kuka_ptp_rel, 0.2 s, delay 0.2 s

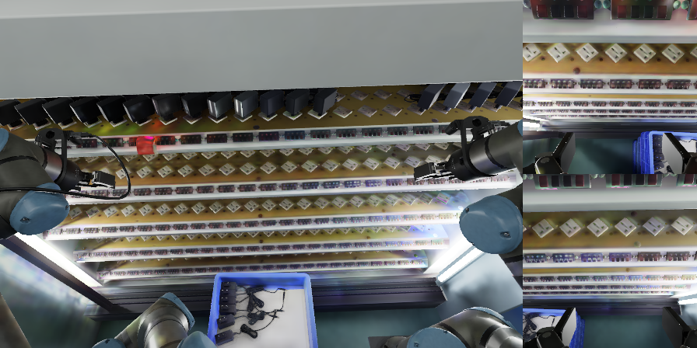R joints -72 -53 -112 -78 83 15, 369 -445 414, 48 0 -88, 0 -100 0, 88. L joints -46 -55 -109 -86 72 40, 378 448 412, 47 -2 -88, 1 -100 2, 88. Camera -81 10 948, 67 0 -74, -3 -100 -2

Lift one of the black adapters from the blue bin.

R: PTP_REL {A1 2.99, A2 -1.80, A3 -0.27, A4 2.58, A5 0.85, A6 4.62}
